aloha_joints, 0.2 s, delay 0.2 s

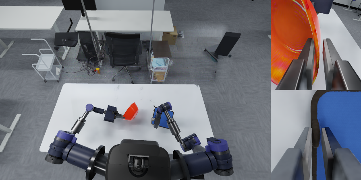R joints 123 -90 -103 -83 10 115 -47, 402 -163 29, -1 -1 -100, 98 -21 -1, 10. L joints 74 76 -81 -90 -89 75 60, 397 147 164, -10 -96 -26, -98 4 22, 9. Camera -145 2 1397, 57 4 -82, 6 -100 -1
[1.296, 1.322, -1.416, -1.566, -1.555, 1.313, 1.043, 0.10, 2.155, -1.565, -1.801, -1.451, 0.175, 2.007, -0.816, 0.11]

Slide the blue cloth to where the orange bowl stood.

[1.296, 1.322, -1.416, -1.566, -1.555, 1.313, 1.043, 0.00, 2.179, -1.567, -1.788, -1.494, 0.178, 2.070, -0.815, 0.00]
